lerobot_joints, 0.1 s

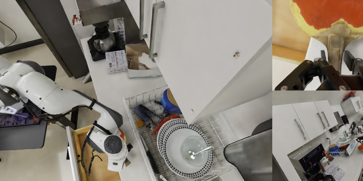R joints -18 59 -20 -65 20 124 18, 665 -389 53, 2 0 -100, 85 53 2, 40. Camera 739 -510 1071, 3 45 -89, 100 -8 -1
{"j1.pos": -18.2, "j2.pos": 59.4, "j3.pos": -19.5, "j4.pos": -65.2, "j5.pos": 20.2, "j6.pos": 123.8, "j7.pos": 17.7, "grip.pos": 45}

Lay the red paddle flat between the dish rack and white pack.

{"j1.pos": -17.7, "j2.pos": 58.0, "j3.pos": -19.9, "j4.pos": -67.5, "j5.pos": 19.5, "j6.pos": 123.7, "j7.pos": 17.2, "grip.pos": 0}
